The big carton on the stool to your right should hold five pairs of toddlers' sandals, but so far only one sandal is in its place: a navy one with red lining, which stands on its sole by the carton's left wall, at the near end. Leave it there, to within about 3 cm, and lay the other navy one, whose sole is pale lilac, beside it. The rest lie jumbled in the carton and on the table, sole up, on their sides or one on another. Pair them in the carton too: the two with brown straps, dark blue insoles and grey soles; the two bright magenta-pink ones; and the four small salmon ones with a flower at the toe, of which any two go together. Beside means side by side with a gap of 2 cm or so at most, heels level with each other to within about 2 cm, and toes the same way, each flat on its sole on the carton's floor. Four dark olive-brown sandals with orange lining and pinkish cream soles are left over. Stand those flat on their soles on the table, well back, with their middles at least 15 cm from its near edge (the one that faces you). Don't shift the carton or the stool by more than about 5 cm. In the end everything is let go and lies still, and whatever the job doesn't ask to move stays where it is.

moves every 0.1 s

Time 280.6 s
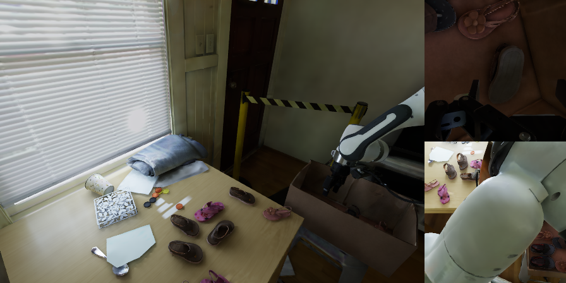C531 R645683429485597480415477452088e682529373

R489517497492502505500
R489514496493502505500
R489513496493501505500
R489513495493501504500
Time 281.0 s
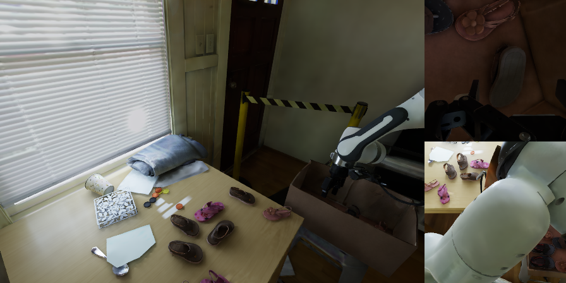C531 R645687429483596477415474455088e683533375

R489513495492501504500
R489512494493501504500
R489510495494501504500
R489507494495501504500
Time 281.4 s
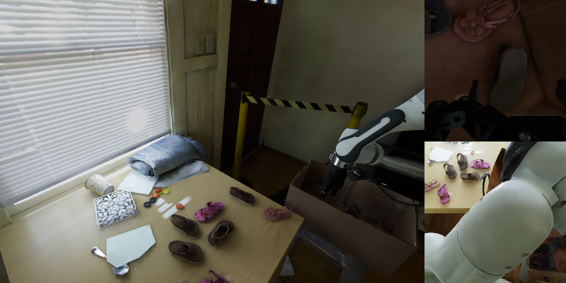C531 R645689429482595475414473456088e684535376

R490505494495500504500
R490503494495500503500
R490503494495500503500
R491503495496500503500
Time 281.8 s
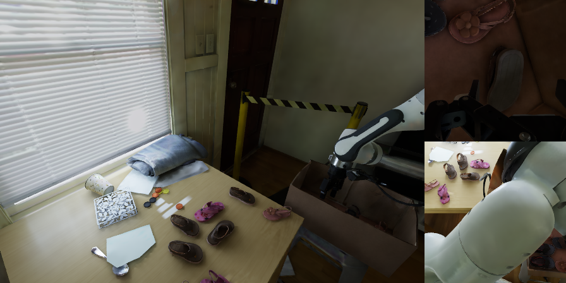C531 R644689428481594473415470457088e684536377

R494503497498500502500
R497502498
hold
hold
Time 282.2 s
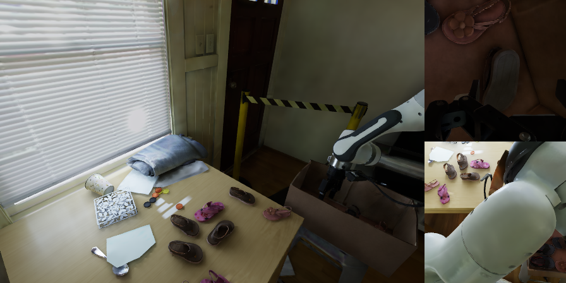C531 R642690427479593471415468458088e684538377

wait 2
R499509498
R497519496
R495533493
R493545492500499500500
R495540496
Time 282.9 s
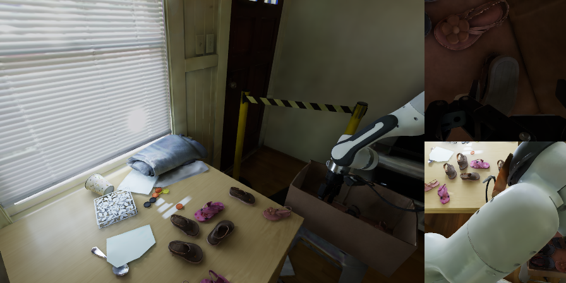C531 R641697424478592469416466459088e683542379

R497538499
R499535501503499499500
R499532502504499498500
R500530502504499498500
